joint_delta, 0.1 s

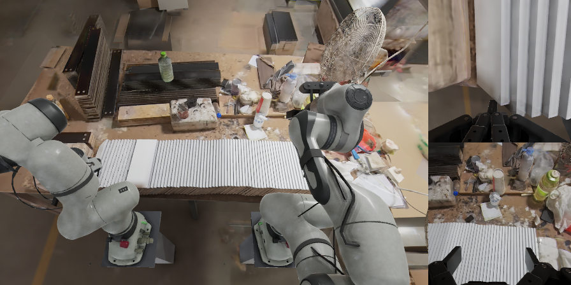R joints -4 -63 -7 -160 -2 126 -10, 351 -388 538, 49 0 -87, 1 -100 0, 88. L joints 32 15 26 -157 105 175 -48, 193 598 122, -6 25 -97, -3 -97 -25, 0. Camera -191 -33 1255, 51 -1 -86, 0 -100 2

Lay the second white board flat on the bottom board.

L480510494510437497537501
